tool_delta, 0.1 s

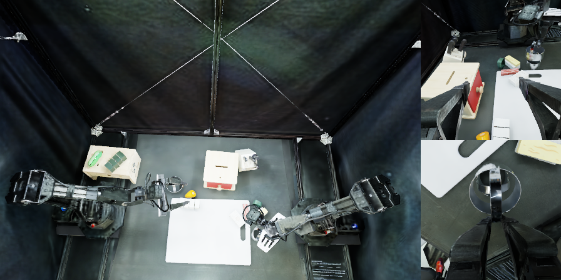R 257 1141 130, 0 100 0, 63 0 78, 11. L -73 1024 276, 97 18 13, 11 10 -99, 60. Camera 1255, 2 90 44, 100 -2 0

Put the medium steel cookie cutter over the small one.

R500500518500500500489 L500500500500500500500
